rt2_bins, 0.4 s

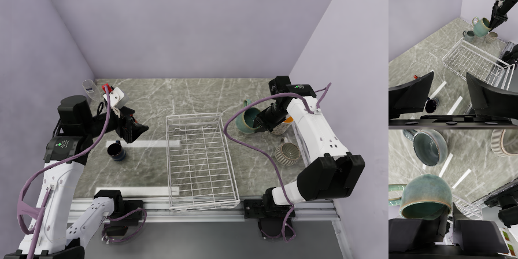R 274 -257 199, 19 2 -98, -82 -55 -17, 9. L 244 188 319, 62 -72 -31, -75 -66 3, 87. Camera -119 10 854, 51 -2 -86, -1 -100 1

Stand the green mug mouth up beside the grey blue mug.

0 91 121 81 117 180 123 255 124 132 124 133 130 130 0
